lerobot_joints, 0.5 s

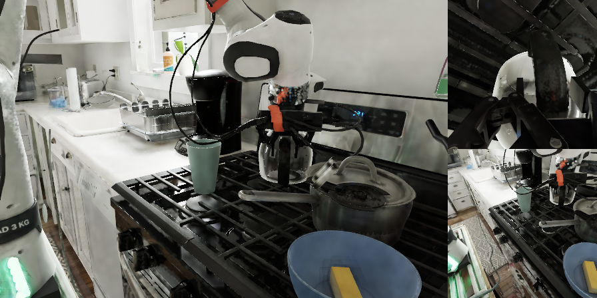R joints -10 14 -2 -125 42 149 -84, 610 -83 134, 32 27 -91, -63 78 1, 55. Camera -10 -605 379, 60 75 -28, 78 -63 0
{"j1.pos": -9.9, "j2.pos": 14.0, "j3.pos": -1.6, "j4.pos": -125.0, "j5.pos": 41.7, "j6.pos": 149.1, "j7.pos": -84.2, "grip.pos": 62}

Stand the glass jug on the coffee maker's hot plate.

{"j1.pos": -9.8, "j2.pos": 15.6, "j3.pos": -1.0, "j4.pos": -124.3, "j5.pos": 42.7, "j6.pos": 150.8, "j7.pos": -84.9, "grip.pos": 62}
